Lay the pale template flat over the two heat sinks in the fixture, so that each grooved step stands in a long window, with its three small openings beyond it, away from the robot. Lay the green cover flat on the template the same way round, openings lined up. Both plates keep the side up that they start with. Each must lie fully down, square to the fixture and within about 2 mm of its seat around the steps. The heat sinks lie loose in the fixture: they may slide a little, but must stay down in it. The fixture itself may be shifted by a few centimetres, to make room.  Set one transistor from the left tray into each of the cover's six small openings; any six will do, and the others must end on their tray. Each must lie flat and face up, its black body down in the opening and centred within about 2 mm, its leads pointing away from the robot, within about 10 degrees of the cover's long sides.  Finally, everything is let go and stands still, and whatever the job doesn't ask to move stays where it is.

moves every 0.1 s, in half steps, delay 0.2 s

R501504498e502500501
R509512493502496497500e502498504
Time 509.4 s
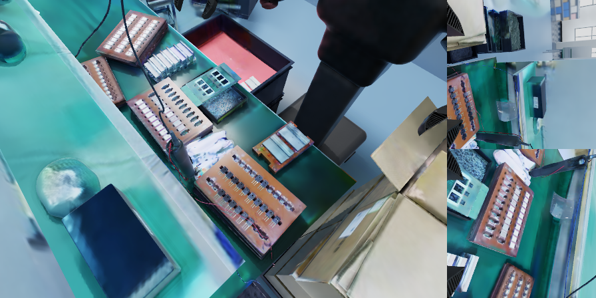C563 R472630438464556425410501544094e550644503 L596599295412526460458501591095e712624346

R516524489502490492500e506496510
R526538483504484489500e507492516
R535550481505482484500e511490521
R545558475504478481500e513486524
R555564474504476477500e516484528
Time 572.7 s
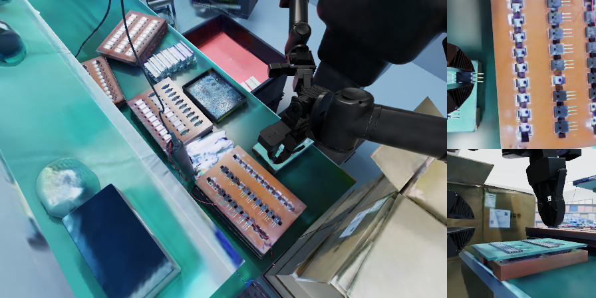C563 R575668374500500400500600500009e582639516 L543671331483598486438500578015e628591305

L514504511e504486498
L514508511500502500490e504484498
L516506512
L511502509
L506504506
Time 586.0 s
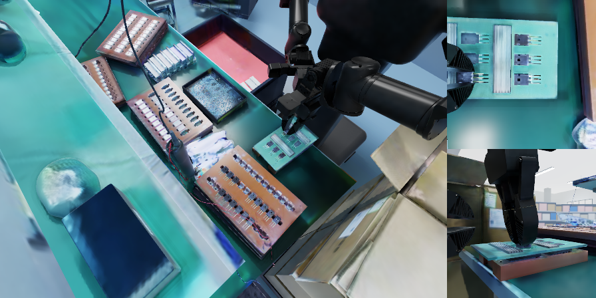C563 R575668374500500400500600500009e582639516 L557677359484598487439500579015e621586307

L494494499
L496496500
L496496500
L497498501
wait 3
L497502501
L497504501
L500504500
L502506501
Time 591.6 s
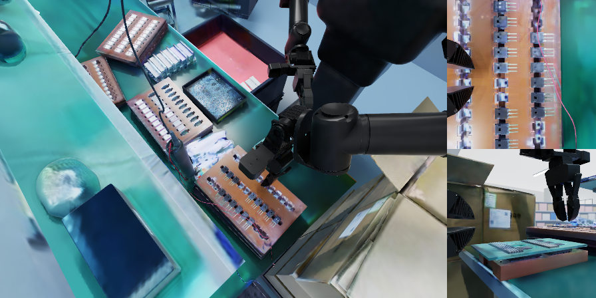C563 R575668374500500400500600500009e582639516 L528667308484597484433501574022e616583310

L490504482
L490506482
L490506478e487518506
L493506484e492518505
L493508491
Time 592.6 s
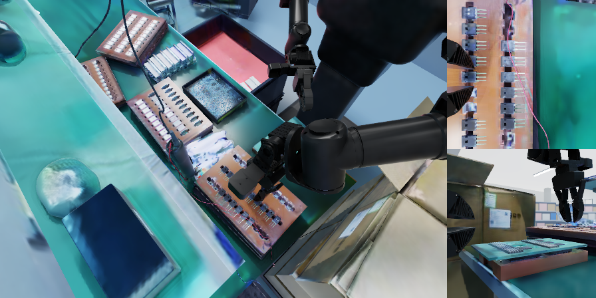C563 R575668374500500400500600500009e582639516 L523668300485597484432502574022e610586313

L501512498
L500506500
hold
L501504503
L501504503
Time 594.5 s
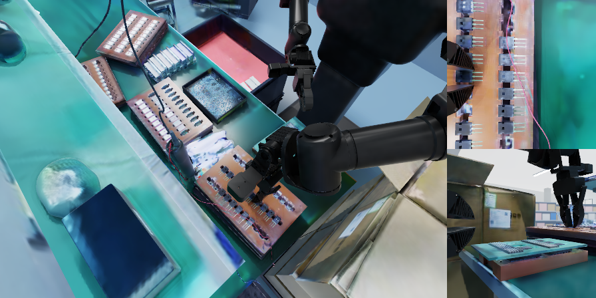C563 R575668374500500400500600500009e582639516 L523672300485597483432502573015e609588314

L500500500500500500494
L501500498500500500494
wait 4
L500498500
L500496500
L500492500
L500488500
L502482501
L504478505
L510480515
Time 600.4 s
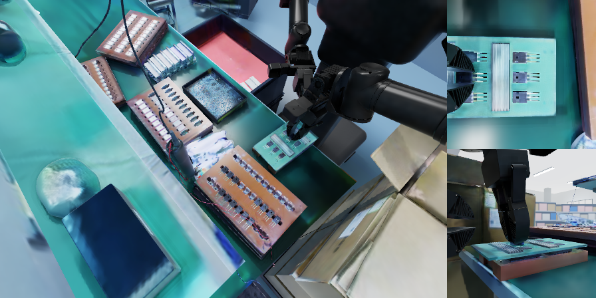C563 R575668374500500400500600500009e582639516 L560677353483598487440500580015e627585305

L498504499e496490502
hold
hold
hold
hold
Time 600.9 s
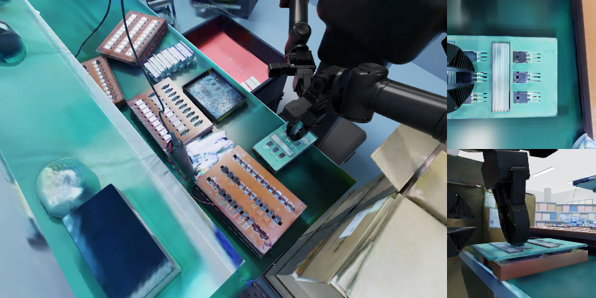C563 R575668374500500400500600500009e582639516 L560678353483598487440500580015e626584305

hold
hold
hold
L500500500500500500514
L500500500500500500508
L500500500500500500505
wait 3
L500496500
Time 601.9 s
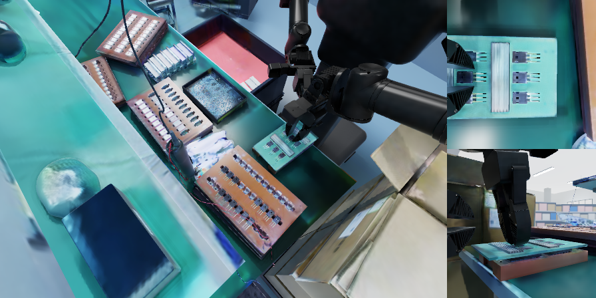C563 R575668374500500400500600500009e582639516 L560678353483598487440500580022e627584305

L500490500
L499482497
L498474492
L490474478
L481476465
L468480448499496502500
L462482438
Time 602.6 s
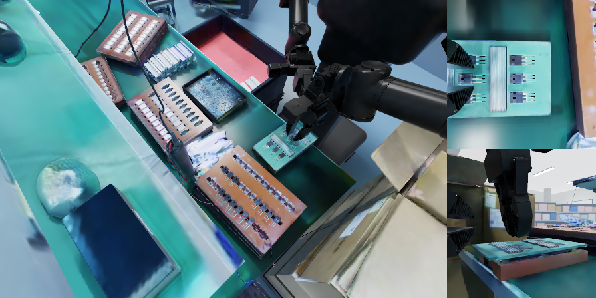C563 R575668374500500400500600500009e582639516 L559673350484598487440500580022e628581305

L468486444
L468484444499494502500
L466484440499494502500
L467484443
L467486443498496499500e497508501
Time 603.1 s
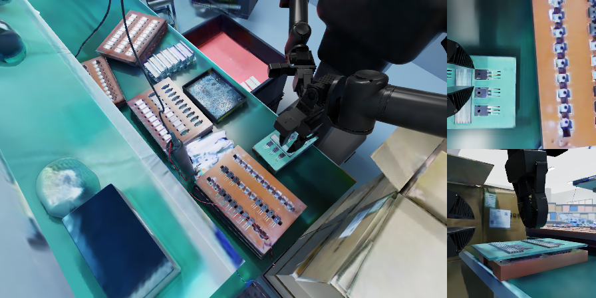C563 R575668374500500400500600500009e582639516 L551670336483598487438500578022e629579305

L464486439e493510500
L469488447500496500500
L467490446499494502500
L465492442
L467494446
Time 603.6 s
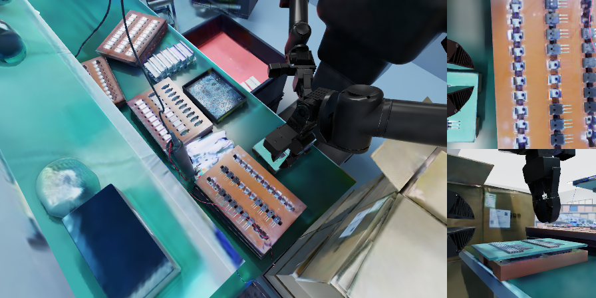C563 R575668374500500400500600500009e582639516 L543668323484598485436501576022e627580305

L468496444498496499500
L464498439498494499500e473516510
L470498445e477520507
L473500451
L473498456500498500500
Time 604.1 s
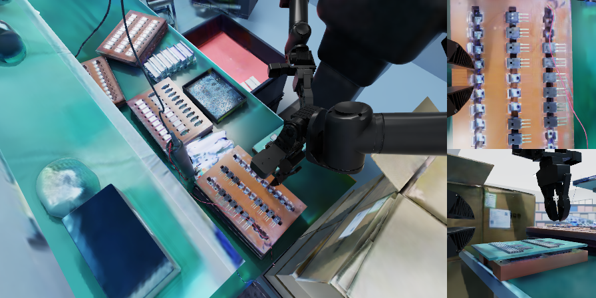C563 R575668374500500400500600500009e582639516 L535667308485598484433502574022e621581307

L476498458
L487500476
L491502480
L491502480
L490502478
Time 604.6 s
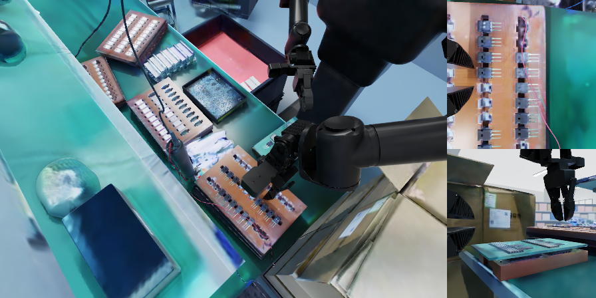C563 R575668374500500400500600500009e582639516 L529667300485598484433502574022e616582310

L492502486e491516504
L494504490e495516501
L495508492
L495506492
L496504495
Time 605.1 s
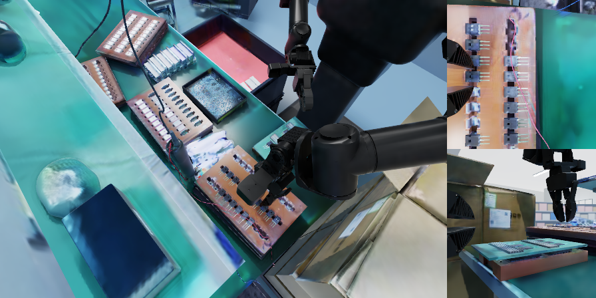C563 R575668374500500400500600500009e582639516 L528668296485597484433502574022e614585311

L498508496
L499512497
L500510500
hold
hold
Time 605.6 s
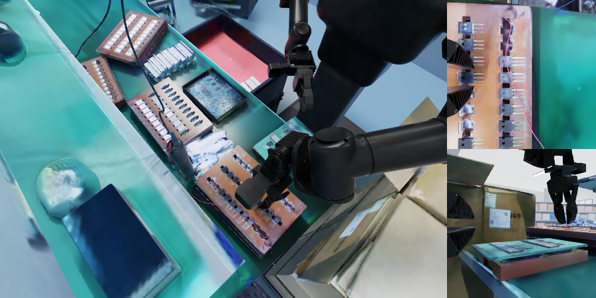C563 R575668374500500400500600500009e582639516 L527670295485597484432502574022e612586312

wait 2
L500504500
L500508500
L502508501
L502508501
L500506500
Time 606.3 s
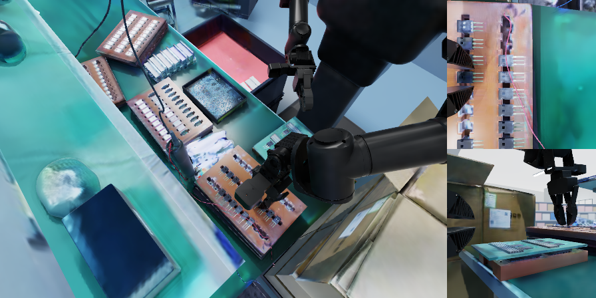C563 R575668374500500400500600500009e582639516 L527671295485598484433502574022e612586312

L500506500
L500502500500498500487
L500502500500498500487
L502500501500500500490
L502500501500500500494
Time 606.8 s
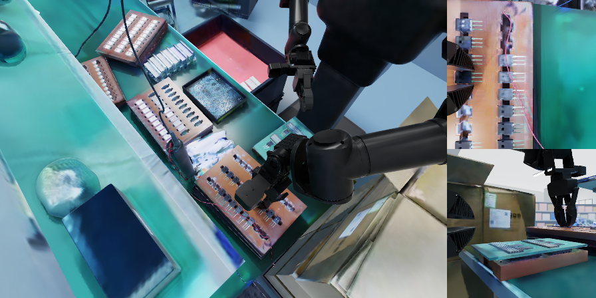C563 R575668374500500400500600500009e582639516 L527672295485597484432502573015e612587312

L502500501500500500494
L500500500500500500494
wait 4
L500498500
L500496500
L500492500
L500490500
L501484503
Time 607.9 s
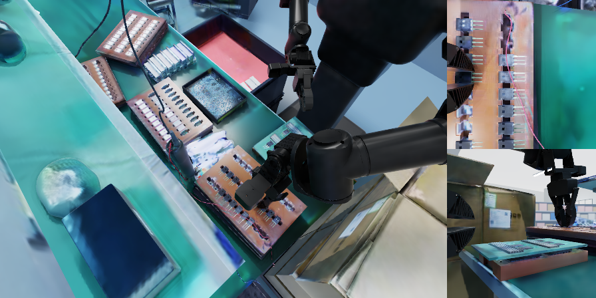C563 R575668374500500400500600500009e582639516 L527671296485597484432502573015e613586312

L504478505
L511478513
L516484524
L528492542
L538494557502504501490
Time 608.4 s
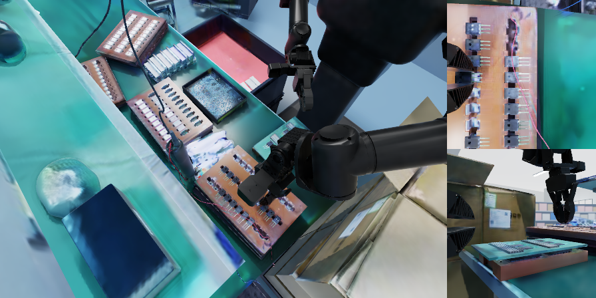C563 R575668374500500400500600500009e582639516 L529668298485598484432502573015e616585310

L531496549
L530496548
L537496552499504502490e540512484
L535498551e536512486
L536502554
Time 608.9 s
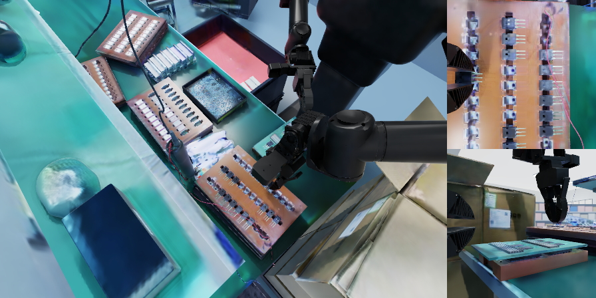C563 R575668374500500400500600500009e582639516 L538667311485597484434502575015e625585305

L538502557502504501490
L536504554
L535506551500504500490
L539508556500504500490
L537508552
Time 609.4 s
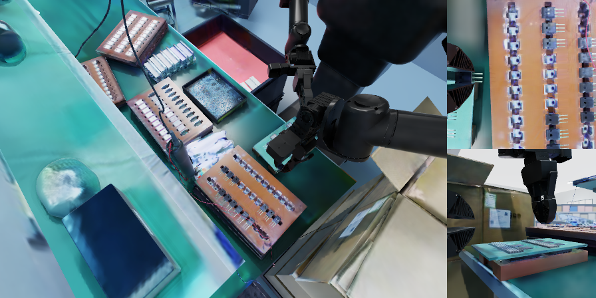C563 R575668374500500400500600500009e582639516 L547668323484598485436501576015e633587303

L538508550503504499490
L540510554e514494497
L539510549500504500490e508492498
L533508545
L530506539500504500490
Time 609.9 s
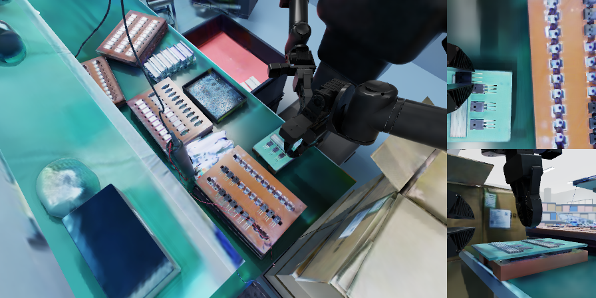C563 R575668374500500400500600500009e582639516 L557671337484598487438500579015e637588302

L529508538
L515504518
L511506516e497486501
L512508514e495484501
L514508520
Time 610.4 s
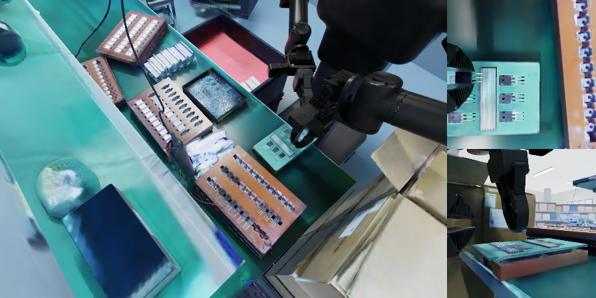C563 R575668374500500400500600500009e582639516 L562672344484598487439500579015e637588302

L508504514
L504506509
L503510507
L505512508e492490502
L503508507e492484502
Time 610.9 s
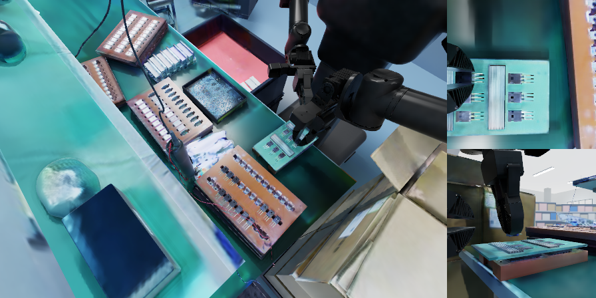C563 R575668374500500400500600500009e582639516 L564674346483598487439500579015e636587302

L501506503
L499510502
L499508502
hold
hold
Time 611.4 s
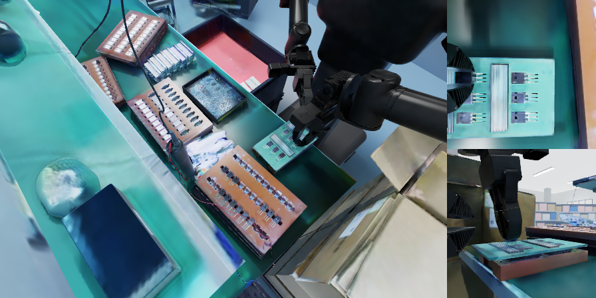C563 R575668374500500400500600500009e582639516 L565677347484598487440500580015e635586302

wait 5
L500502500
hold
L502504501
L500504500
L500506500
L500504500
Le497490501
Le497490501
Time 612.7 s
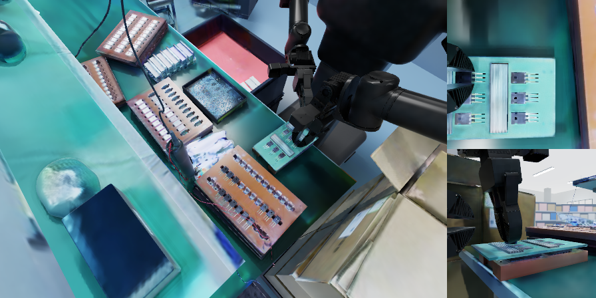C563 R575668374500500400500600500009e582639516 L564678347483598487439500580015e635586302

hold
hold
hold
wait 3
L500500500500500500514
L500500500500500500507
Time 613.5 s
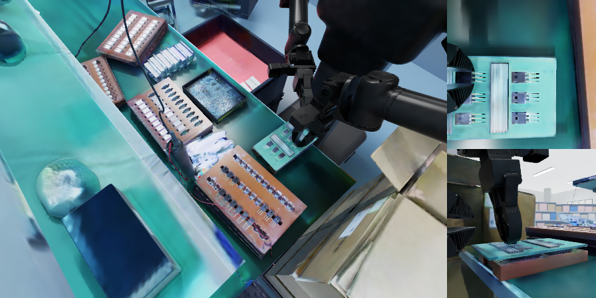C563 R575668374500500400500600500009e582639516 L564678347483598487440500580015e634585303

L500500500500500500505
hold
hold
hold
L500496500
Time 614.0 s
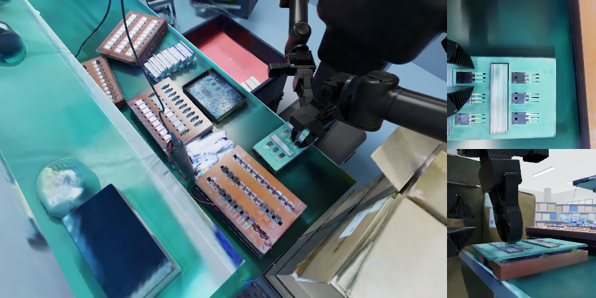C563 R575668374500500400500600500009e582639516 L564678347483598487440500580022e635585303

L500490500
L502478501
L502466501
L510452511
L518444517
L522446522
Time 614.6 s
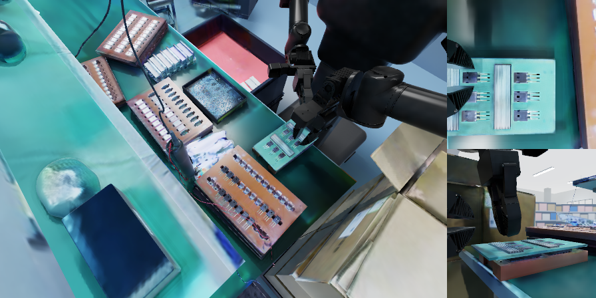C563 R575668374500500400500600500009e582639516 L566672348484598487439501580022e636582302

L522452522e515466502
L513472513e508474502
L503490502
hold
hold
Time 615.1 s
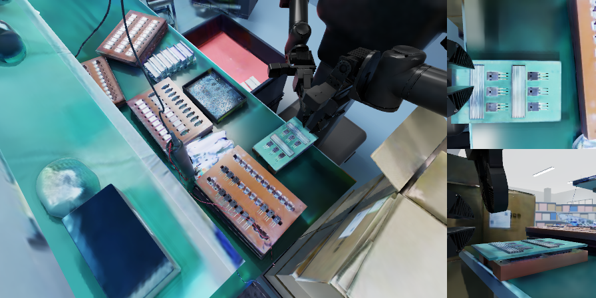C563 R575668374500500400500600500009e582639516 L570663352484598487440500580022e638577302

hold
hold
hold
hold
hold
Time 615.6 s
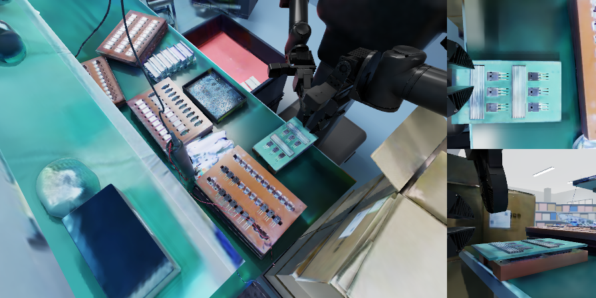C563 R575668374500500400500600500009e582639516 L570663352483598487440500580022e639577302

hold
hold
hold
hold
hold
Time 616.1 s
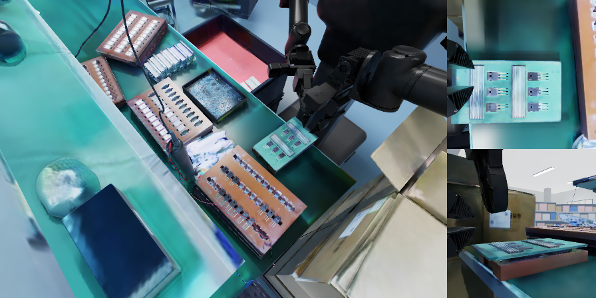C563 R575668374500500400500600500009e582639516 L570663352483598487440500580022e639577302

hold
hold
hold
hold
hold
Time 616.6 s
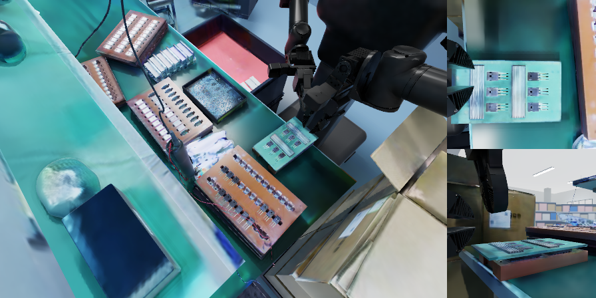C563 R575668374500500400500600500009e582639516 L570663352483598487440500580022e639577302

done
